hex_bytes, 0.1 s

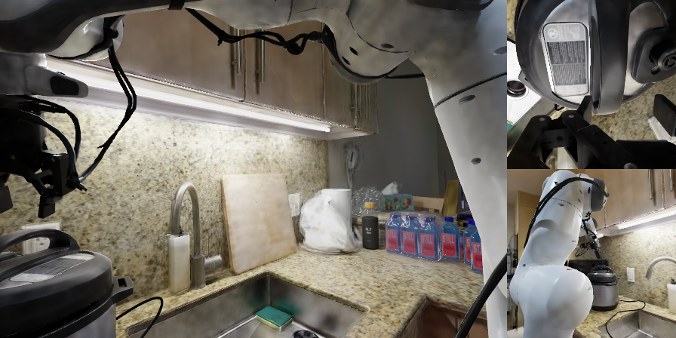R -341 46 367, -15 94 32, -99 -16 1, 60. Camera 375, 0 -2 100, 100 2 0

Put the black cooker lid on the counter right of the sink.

80E7FA8108147F87F14D9
